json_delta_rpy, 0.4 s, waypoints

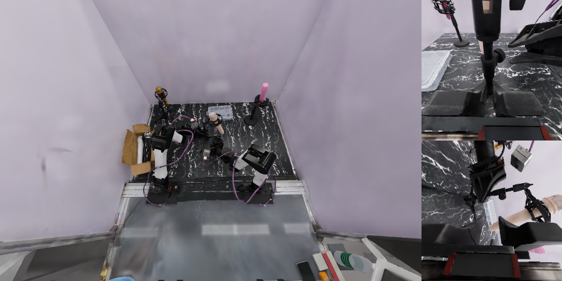R 301 -19 126, 77 64 -8, 25 -18 95, 41. L 369 34 87, -3 -100 0, -100 3 1, 13. Camera -197 -22 977, 50 2 -87, 1 -100 -2

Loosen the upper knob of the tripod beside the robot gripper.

{"right": {"position": {"x": 2.4, "y": 8.8, "z": 17.8}, "rotation": {"roll": 2.5, "pitch": -2.5, "yaw": 1.0}}, "left": {"position": {"x": -11.7, "y": -0.4, "z": -31.5}, "rotation": {"roll": 1.8, "pitch": 6.7, "yaw": -0.4}, "grip": 0.00}}
